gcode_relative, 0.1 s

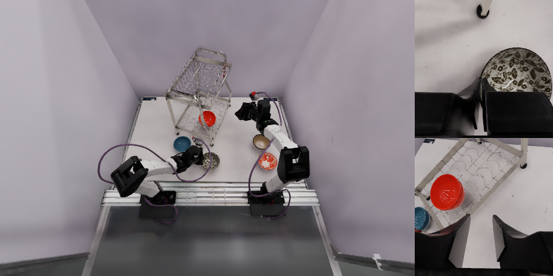R 449 -169 217, 79 50 -36, 40 -86 -32, 35. L 232 56 51, 65 -43 -63, -36 -90 24, 4. Camera -191 9 982, 52 1 -86, 0 -100 -2

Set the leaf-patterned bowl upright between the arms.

T1 G91 G1 X-3.9 Y-8.9 Z-2.8 A-0.8 B0.2 C0.5 S35.6
T2 G91 G1 X0.0 Y0.0 Z0.0 A0.0 B0.0 C0.0 S35.7
